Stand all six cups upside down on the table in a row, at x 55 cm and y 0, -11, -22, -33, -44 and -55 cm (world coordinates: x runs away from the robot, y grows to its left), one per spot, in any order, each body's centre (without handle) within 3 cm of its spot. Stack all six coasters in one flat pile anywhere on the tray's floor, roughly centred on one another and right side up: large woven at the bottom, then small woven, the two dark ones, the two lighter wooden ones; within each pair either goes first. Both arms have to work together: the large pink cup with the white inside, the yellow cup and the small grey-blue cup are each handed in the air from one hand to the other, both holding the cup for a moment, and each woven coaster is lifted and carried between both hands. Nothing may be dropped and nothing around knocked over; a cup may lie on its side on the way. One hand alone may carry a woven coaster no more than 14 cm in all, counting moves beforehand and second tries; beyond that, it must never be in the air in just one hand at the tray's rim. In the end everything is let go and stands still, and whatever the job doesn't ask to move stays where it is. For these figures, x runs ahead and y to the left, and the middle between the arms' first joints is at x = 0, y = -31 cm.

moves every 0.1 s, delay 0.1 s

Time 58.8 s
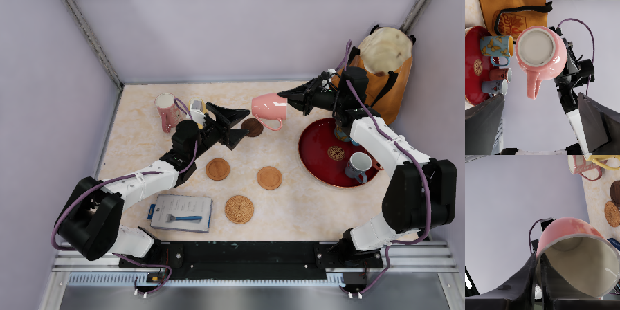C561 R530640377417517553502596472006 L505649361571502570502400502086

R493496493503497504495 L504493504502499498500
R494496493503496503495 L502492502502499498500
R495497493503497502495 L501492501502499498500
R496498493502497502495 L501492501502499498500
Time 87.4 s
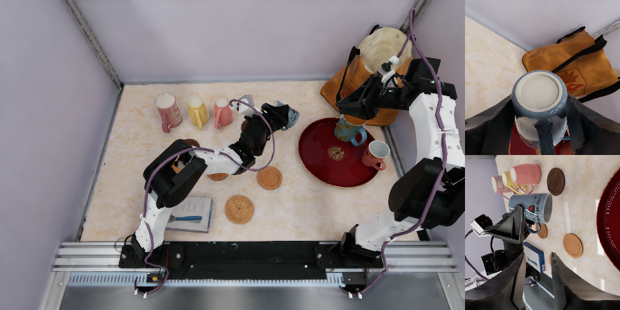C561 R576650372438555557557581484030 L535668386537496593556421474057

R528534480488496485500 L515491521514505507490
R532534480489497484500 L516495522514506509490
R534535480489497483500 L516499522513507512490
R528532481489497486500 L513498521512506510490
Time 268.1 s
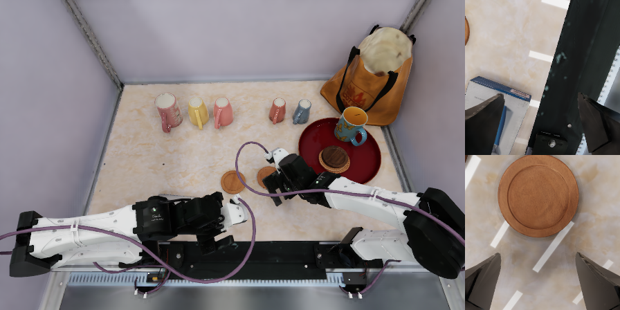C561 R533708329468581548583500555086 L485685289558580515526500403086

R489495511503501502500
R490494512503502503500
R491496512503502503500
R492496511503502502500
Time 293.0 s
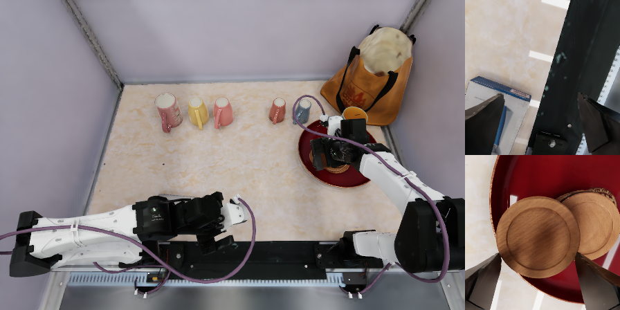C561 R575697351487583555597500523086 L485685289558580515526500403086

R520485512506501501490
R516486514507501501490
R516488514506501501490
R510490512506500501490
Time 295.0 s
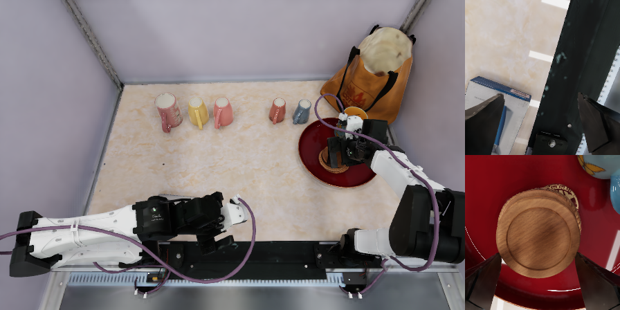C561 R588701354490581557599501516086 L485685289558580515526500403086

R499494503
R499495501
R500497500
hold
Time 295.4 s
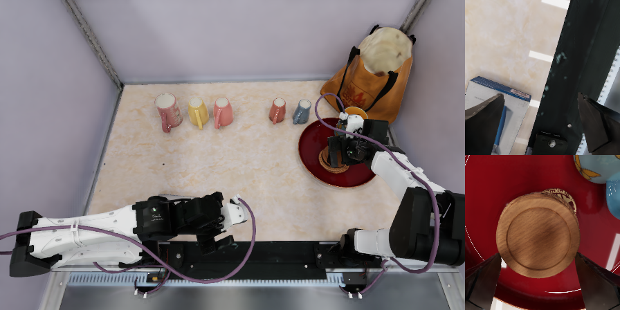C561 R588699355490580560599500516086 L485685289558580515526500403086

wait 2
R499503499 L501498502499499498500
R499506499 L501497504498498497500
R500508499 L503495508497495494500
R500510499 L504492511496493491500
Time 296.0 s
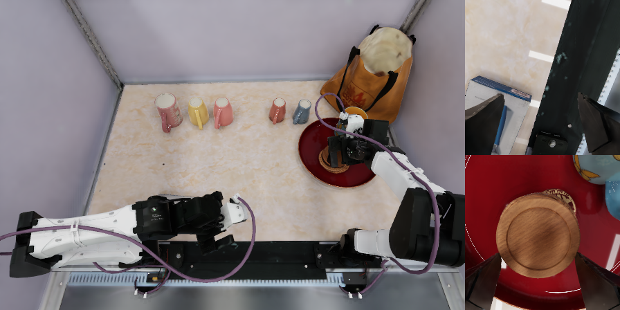C561 R588699355490579560599500516086 L485685290558580516527499404086

R500511500 L507488515494491486500
R500511500 L508487518492490483500
R500510500 L510486520490488481500
R500511500 L512485521489488479500
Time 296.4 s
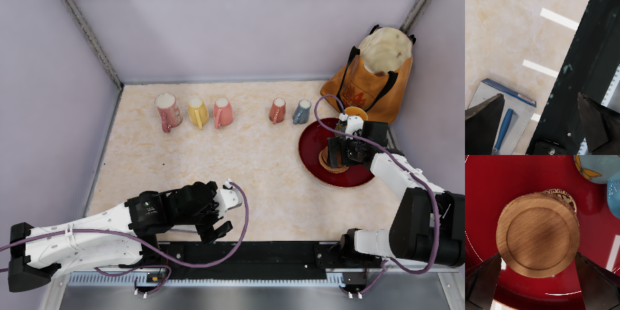C561 R588701355490579561599499516085 L486682297564574520538492408086

R500510500 L514483520488488478500
R500509499 L515482520488488477500
R500508499498500500514 L515480520489489476500
R500508498 L516479520489489476500
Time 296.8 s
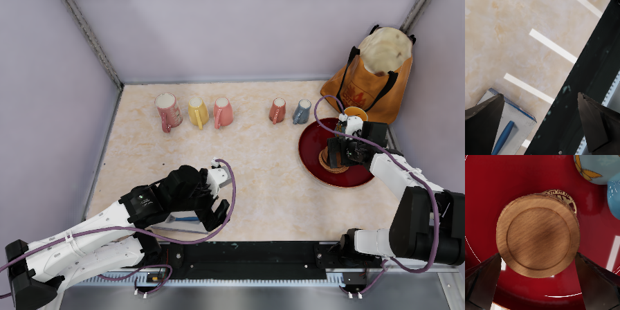C561 R588701355491579561599499516085 L487678305573564525550476417086

R500507498 L516478521489488475500
R500505498 L516476521489488475500
R500501498 L515478522489488475500
R500498497 L515478523489487476500
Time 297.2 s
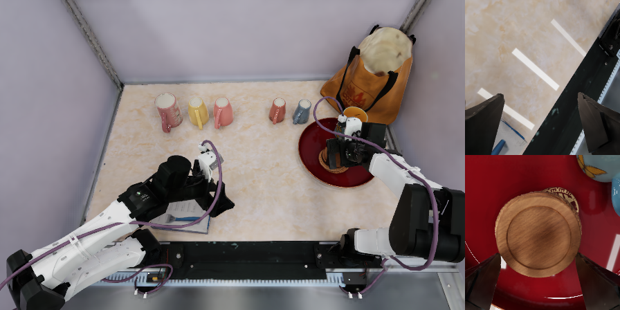C561 R588703355490579560599500516086 L490673313580551532555458428086

R501496494 L514478524489487476500
R502494491 L514477525490487476500
R502490487 L513476526490486475500
R501486484 L512476527490486475500
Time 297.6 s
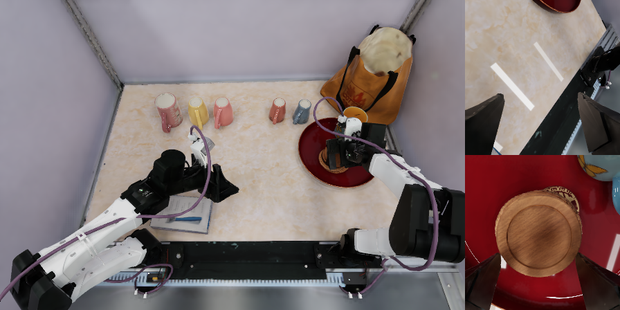C561 R588703354490579560599500516086 L493669321583538540556440442086

R502478481 L512476527490486475500
R503473478 L510475529491485475500
R503472486497500500500 L509475529491484475500
R503470496497500500500 L508474531491483475500
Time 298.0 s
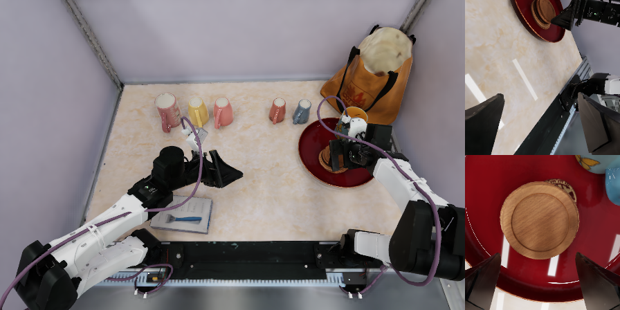C561 R588697350491579561599500515086 L496664328583527548549424457086

R504469516497500499500 L507474532491482475500
R506471529496501499500 L506474533491481476500
R506476536494502499500 L504476530492482478500
R507478537493503499500 L503477527494484479500
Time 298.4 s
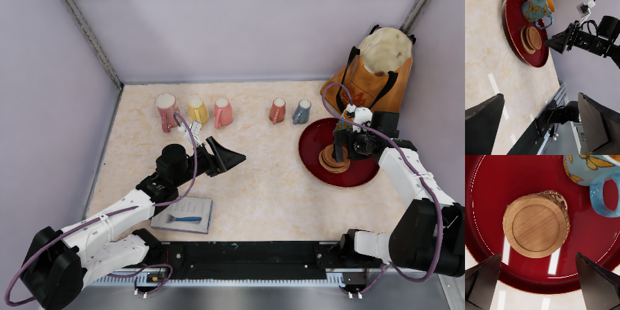C561 R589689356491580560599500515086 L498660337579517560539412474086

R505477535494503498500 L503477523495486481500
R505475534494504498500 L504477522495487481500
R505475534494504498500 L504477521495487481500
R505477531493504498500 L504476521496488482500
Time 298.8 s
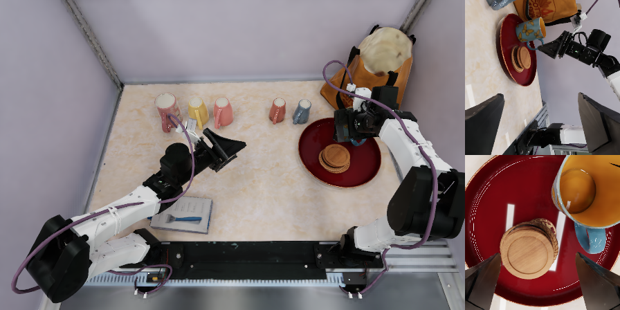C561 R591684370492582557599501514086 L499658343571512569529405486086

R505478530493504498500 L504473522497488482500
R505479526493504498500 L503469522498488482500
R504482518493504499500 L503468519499489483500
R503486514493504499460 L503469517500490484500
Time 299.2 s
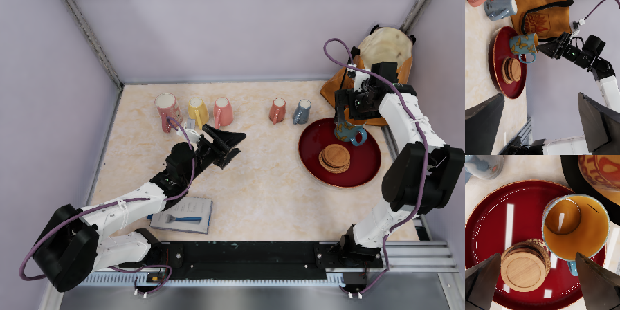C561 R593678383493583555599501511086 L500656348565509576519402496086

R502490510493503499460 L503472515500491486500
R502492509494503498460 L502475515500492487500
R501498506495502498481 L502476513501494489500
R501501502496502498486 L502477511501495490500
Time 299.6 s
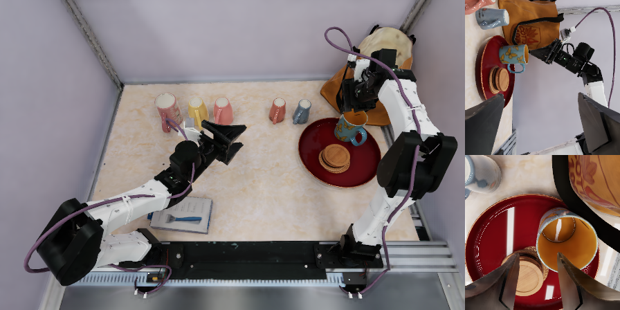C561 R594676389494585552600501510039 L501654352559507580511401500086

R501502500497502498500 L502478508502496491500
R501501502498502498500 L503479507502496492500
R501498502 L502481505502497493500
R501499502 L502482506502498494500
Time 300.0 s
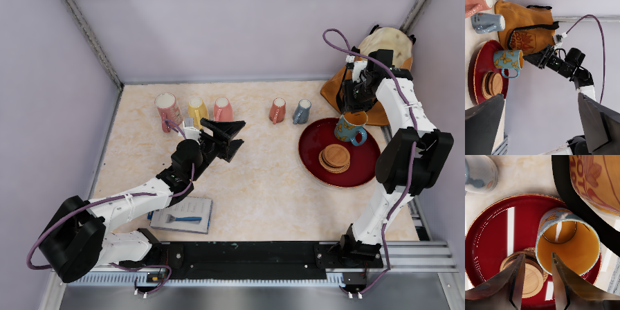C561 R594679390494587549600501509031 L501652354556505583506400502086

R501499502 L502482505503498494500
R501499502 L502482505503498494500
R501498502 L502483505503498495500
L503483504503499495500
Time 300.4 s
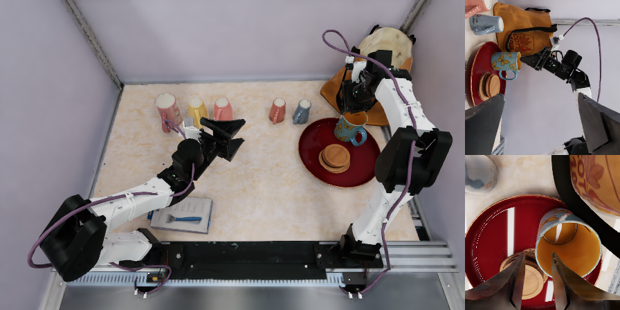C561 R594680390494587549600501509031 L501652355555505583504400503086

L503483503503499495500
L503484502503500496500
L503484502503500496500
L502485502503500496500
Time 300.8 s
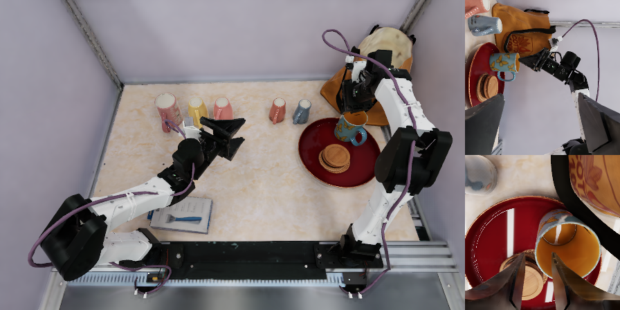C561 R594680390495587550600501508031 L501651355554504584503400503086

L501490501502500497500
L501496500
hold
hold
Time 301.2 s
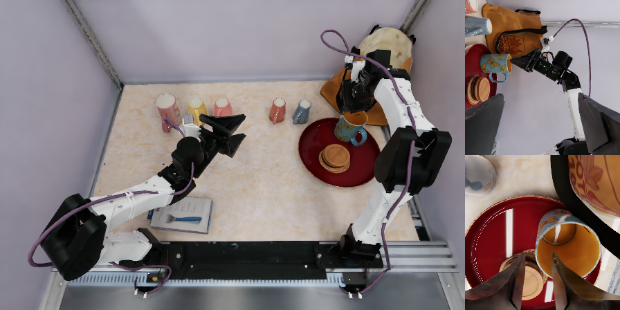C561 R594680391496587549600500508031 L502647355554500584500400501086

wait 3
R500503497
R501508495
R501517494
R502523493
R503519495
R503512500503500499500
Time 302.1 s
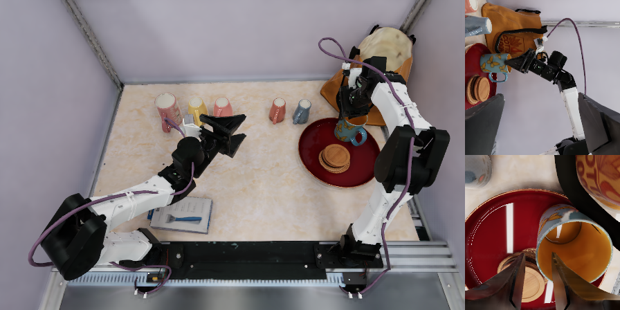C561 R594686388496589545600501508031 L502647355554500584500400501086

R504506503505500499500
R504505503505500499500
R504506502504500499500
R503503501503500499500
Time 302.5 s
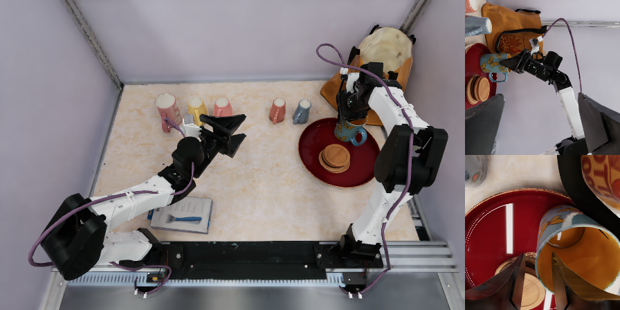C561 R594690388496589546600501508031 L502647355554500584500400501086

R503503501503500499500
R504505500
R503506499
R503502499
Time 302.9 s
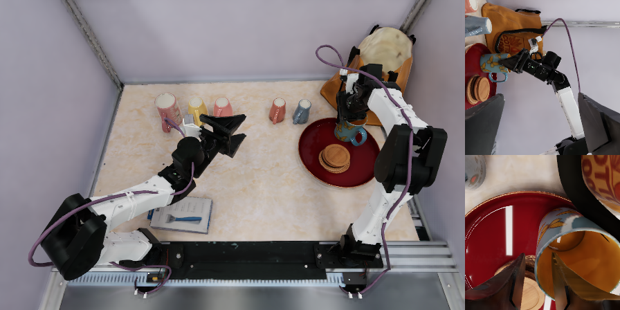C561 R594691388496588547600500508031 L502647355554500584500400501086

R503499500
R503499499
R503499499
R503499499502500500470
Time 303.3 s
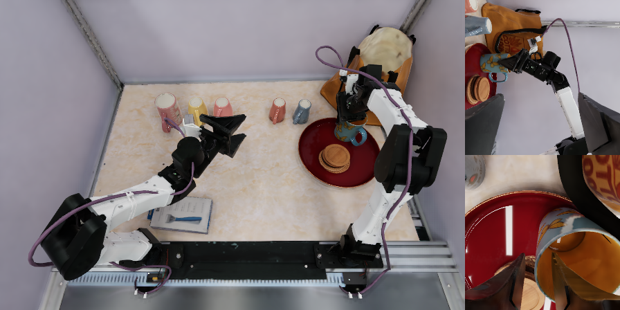C561 R594692388496588547600500508031 L502647355554500584500400501086

R503499499502500500470
R503499499502500500482
R503499499502500499495
R502499499502500499495
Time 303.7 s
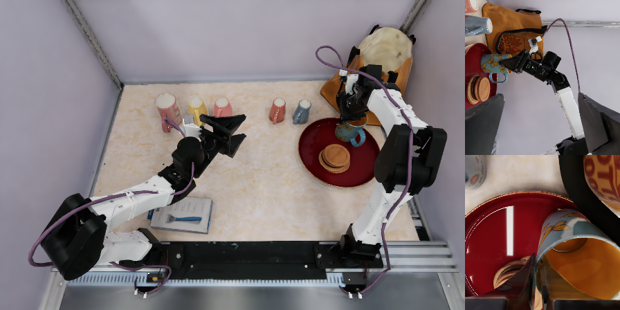C561 R593692388495588547600501508006 L502647355554501584500400501086

R502499500501500499495
hold
hold
hold
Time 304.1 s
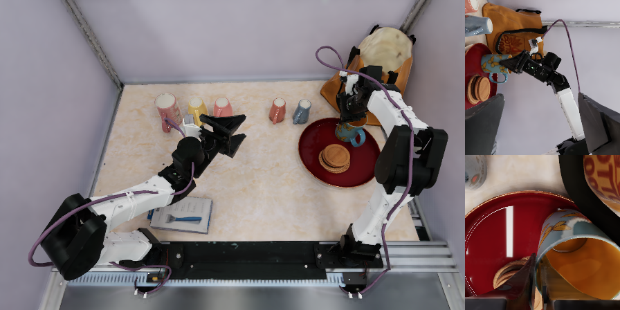C561 R593692388496587548600501508006 L502648355554501584500400501086

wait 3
R500494498 L501500503
R499488496 L503500506
R498475494 L506500510
R497461492 L509501512
R496447491 L507500511
R496433495503500500495 L504498509
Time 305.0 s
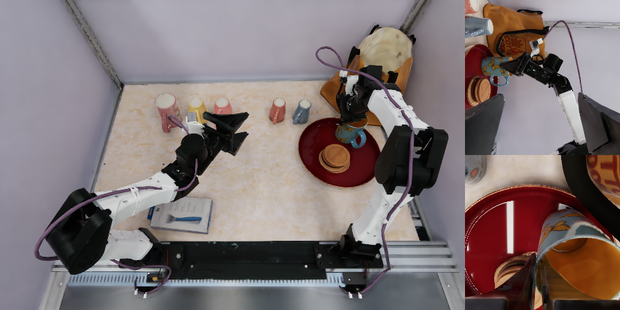C561 R593691386495589545600501508006 L504648358554502584501400502086

R497434500506500500495 L501496506
R493436498506500502495 L500496504
R488441493504500505495 L500496503
R481449490503500510495 L499497502
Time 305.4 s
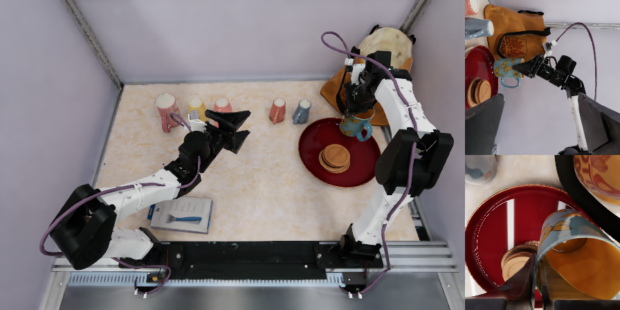C561 R593678387496589546600501508006 L505648359554503584501400502086

R475455491503500515495 L499496502
R465461489503501521495 L499496502
R458461488502501526495 L499496501
R453458489504501530495 L500497501
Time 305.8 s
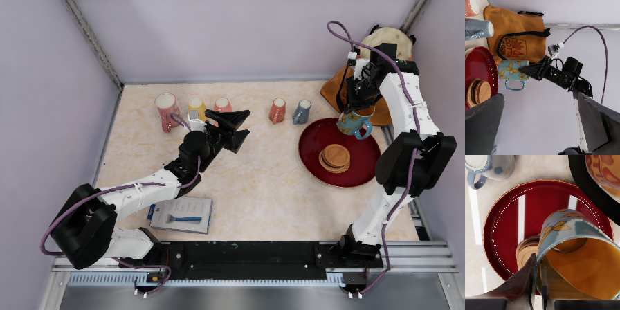C561 R589672384487589544599511507006 L505648360554502584501400502086

R450453490505501532495 L501498500
R448450490506501534495
R446451488505501535495
R445454486504501536495
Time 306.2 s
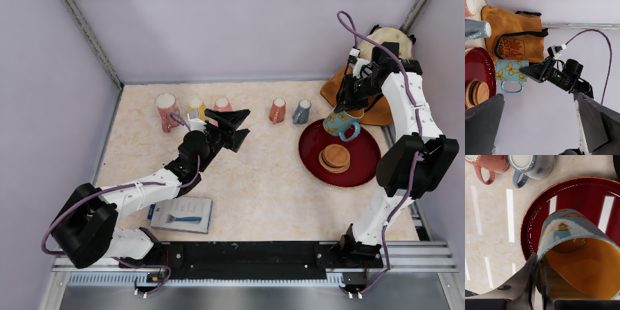C561 R579667383468583545594535504006 L505648360554501584500400501086

R444458487503500537495
R444458489503500537495
R442455491504499538495
R441452491505498538495
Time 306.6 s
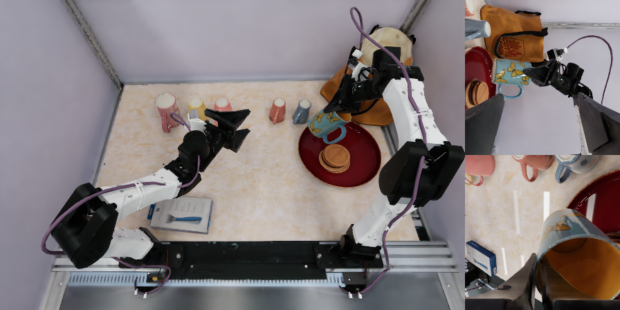C561 R568663379449573546581558498006 L505648360554501584500400501086

R440449490505498539495
R442447489506497540495
R443445489506497540495
R444443489506496540495
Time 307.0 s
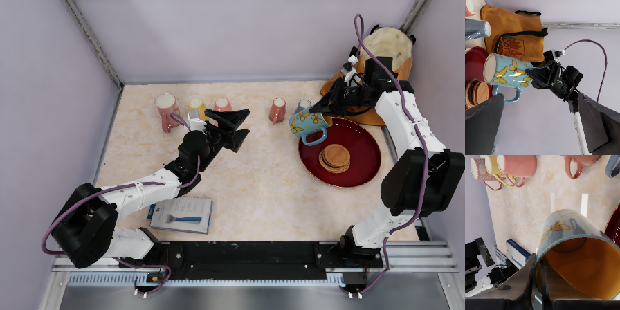C561 R555659377434557549562578494006 L505648360554501584500400501086

R446441489507496540495
R458445491508495531495
R463444490508494529495
R467444490509494527495
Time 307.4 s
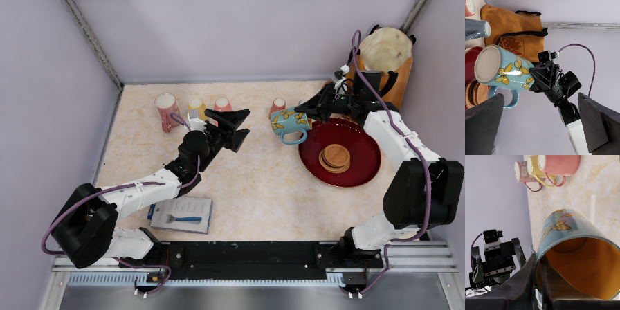C561 R544655376423537552539592491006 L505648360554501584500400501086

R471450488508494524495
R471453485507493522495
R474453486508492520495
R477455486508493518495
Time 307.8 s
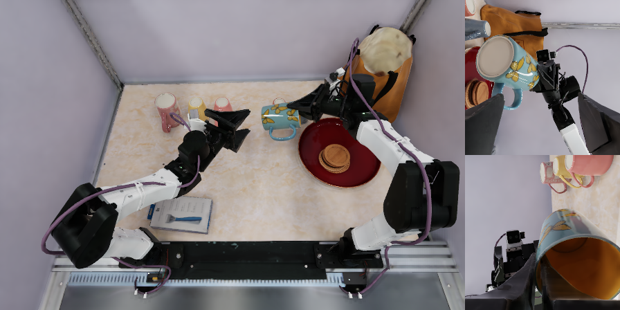C561 R537651376419523554522597492006 L505648360554501584500400501086

R481458485508493515495
R483460485508493513495
R484461486508494512495
R484463485508494512495
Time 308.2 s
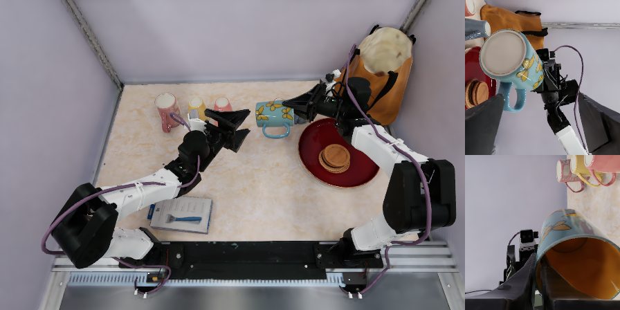C561 R534648375417514555512599493006 L505648360554501584500400501086

R486465486508494511495
R487467487507495510495
R489467488507495509495
R490469489507496508495
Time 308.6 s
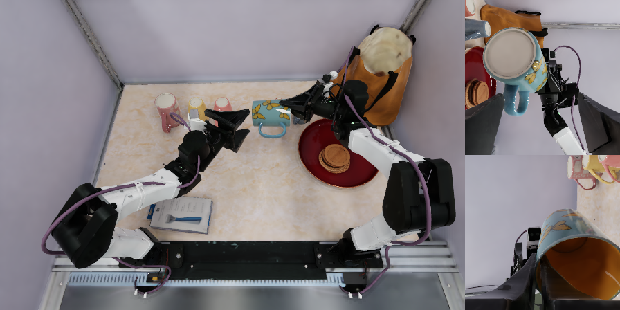C561 R531646374416508554506600494006 L505648360554501584500400501086

R492472490507496506495
R493474491506496505495
R494475491506497504495
R494475491506497504495
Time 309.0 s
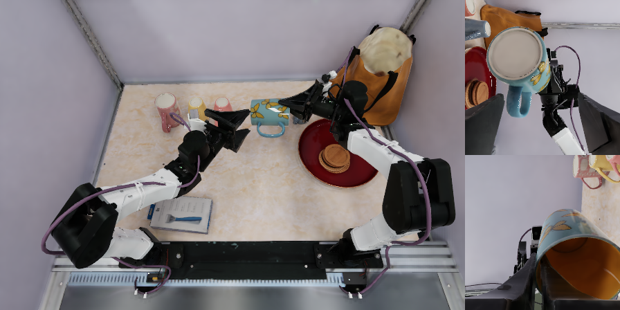C561 R530644374416506553503600494006 L505648360554501584500400501086

R495477492506497504495
R497480493506497503495
R499487496504498502495
R499494499
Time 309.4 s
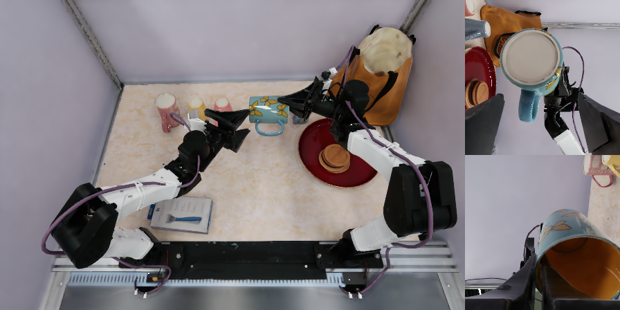C561 R529639372414501552500600499006 L505648360554501584500400501086

hold
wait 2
L503502503
L507505507
L513506513
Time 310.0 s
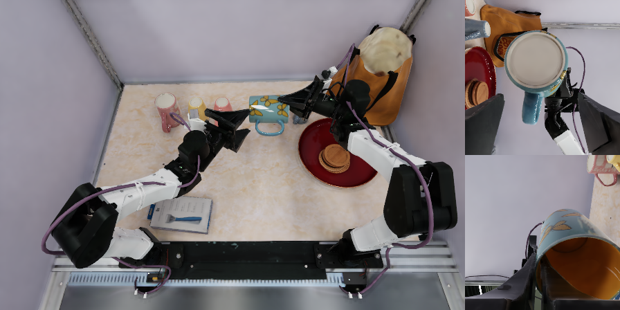C561 R529638371414500551499600500006 L505648360554501584500400501086

L517506517
L519500519
R501502502 L517494517503500498500
R500503500 L512495512
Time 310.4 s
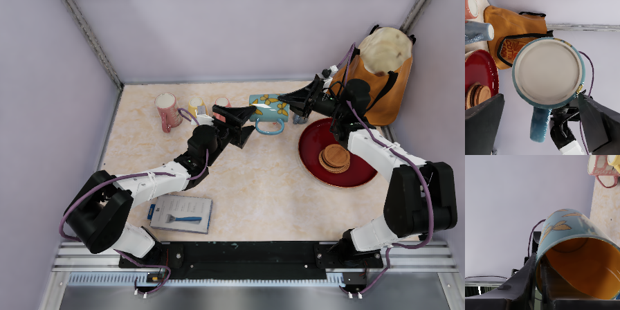C561 R529638372414499552499600500006 L510650366554502584501400502086

R500503500 L510499510
R500502500 L509500509
R500502500 L509500509
L508501508
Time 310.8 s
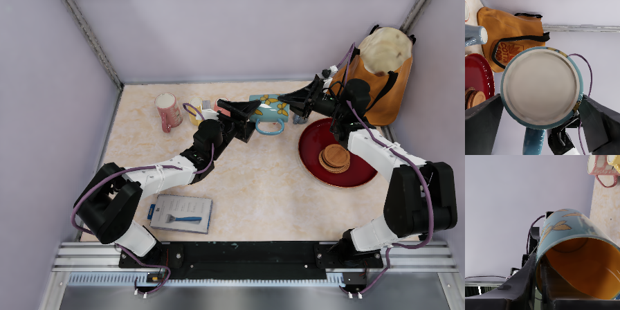C561 R529638372414499551499600500006 L513649370554501584500400501086

L507501506
L507502506
L506502505
L504502502
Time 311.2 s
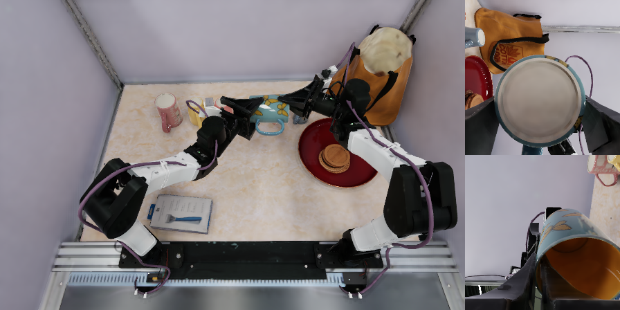C561 R529638372414500551500600500006 L515649372554500584499400501086

L501502498
L500502497
L501502497
L501502497
L500502497
L500502497500500501460
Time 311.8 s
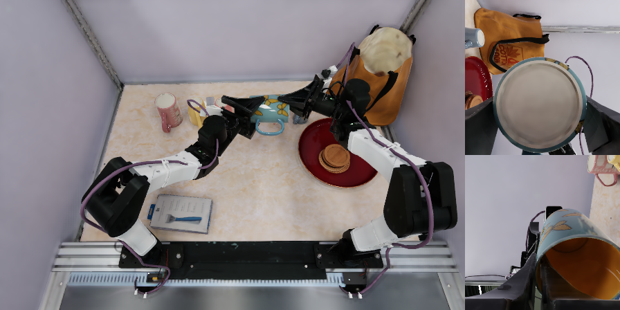C561 R529638372414500551500600500006 L516649372554500584499400501086

L500502497500500501460
L501503497500500501460
L501503497500500501460
L500503497500500501460
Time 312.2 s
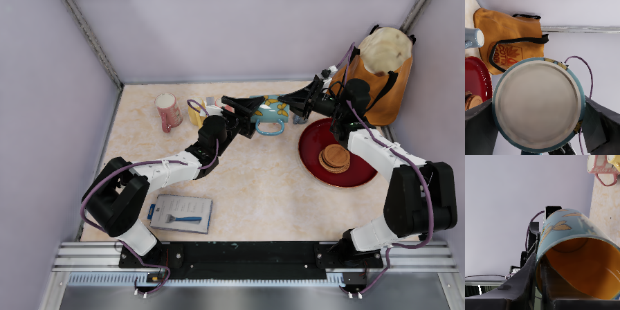C561 R529638372414500551500600500006 L516649372554500584499400500084

L500503497
L500503497
L500503498
L500503498
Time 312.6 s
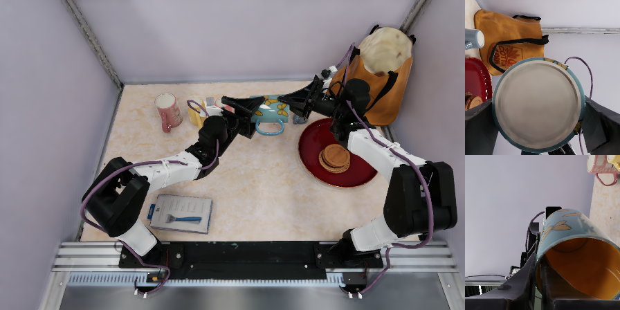C561 R529638372414500551500600500006 L516649372554500584499400500084

L500502498
L500502498
L500502499
L500502499
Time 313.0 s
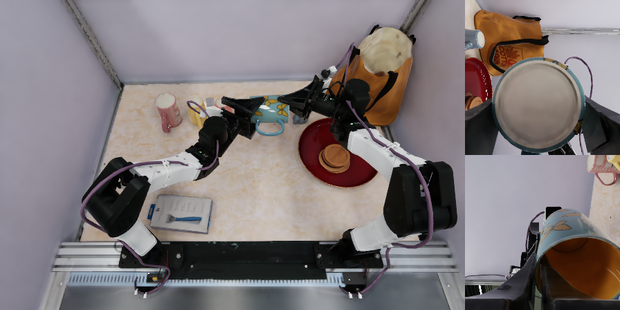C561 R529638371414500550500600500006 L516649372553500585499400500084

L500502499
L500502499
L500502499
L500502499
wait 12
